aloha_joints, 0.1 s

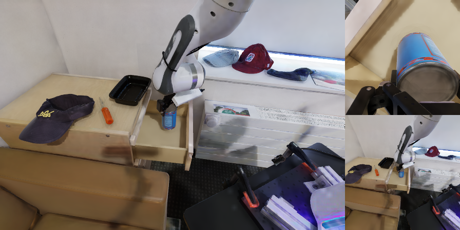R joints 20 55 -6 -103 18 165 -14, 631 142 -59, 12 2 -99, -21 98 0, 76. Camera 62 429 478, 66 -36 -66, -43 -90 6
[0.350, 0.963, -0.103, -1.798, 0.318, 2.877, -0.248, 0.85]

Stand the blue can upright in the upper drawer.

[0.323, 1.020, -0.071, -1.753, 0.324, 2.943, -0.271, 0.40]
